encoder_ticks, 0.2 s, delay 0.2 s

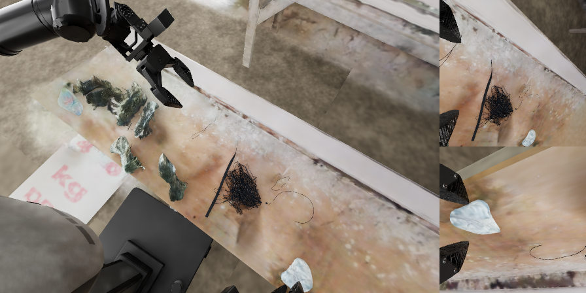R joints 93 -58 -30 -128 3 30 -27, 201 -556 37, 72 -36 -60, 54 -27 80, 54. L joints -78 32 -69 -87 58 59 -41, 512 -27 228, 0 -70 -71, -94 -24 23, 92. Camera 247 -292 755, 31 19 -93, 50 -87 -1
3106,1389,1705,595,2086,2394,1740,54,1160,2414,1266,1059,2705,2717,1582,92

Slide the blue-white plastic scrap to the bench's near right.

3096,1380,1701,603,2078,2396,1747,55,1160,2414,1266,1059,2705,2717,1582,92
